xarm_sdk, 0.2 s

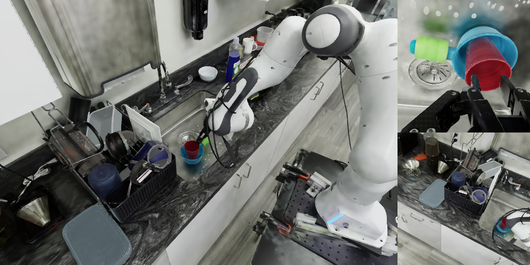R 597 -49 -7, 36 15 -92, -12 99 11, 27. Camera 219 557 784, 37 -59 -72, -84 -54 0
arm.set_servo_cartesian([597.3, -49.5, -6.7, 173.1, 22.1, -175.9])
arm.set_gripper_position(270)

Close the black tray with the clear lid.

arm.set_servo_cartesian([534.4, 13.8, 37.6, 173.0, 11.0, -185.5])
arm.set_gripper_position(262)
